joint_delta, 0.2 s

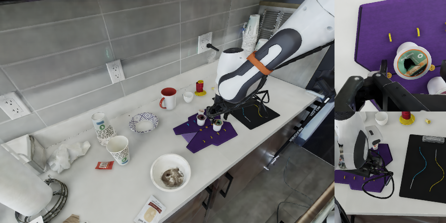R joints -1 19 3 -130 -3 150 17, 538 20 66, 0 0 -100, 22 98 0, 70. Camera 159 500 631, 67 -35 -65, -51 -86 -6

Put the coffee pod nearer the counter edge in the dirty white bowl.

R501517499504498514502501
